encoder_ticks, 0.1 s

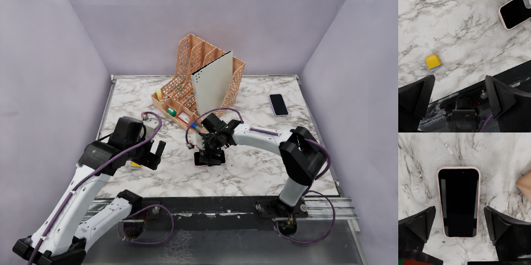R joints 47 103 67 -33 -21 -45, 228 -3 44, -5 49 -87, 100 9 -1, 84. L joints -25 49 58 -65 0 0, 169 227 194, 50 -24 -83, -44 -90 0, 85. Camera -110 44 851, 49 -1 -87, -1 -100 0
2580,3221,2813,1670,1805,1542,84,1758,2602,2709,1308,2052,2053,85

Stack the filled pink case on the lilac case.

2579,3230,2792,1704,1805,1542,84,1758,2602,2709,1308,2052,2053,85
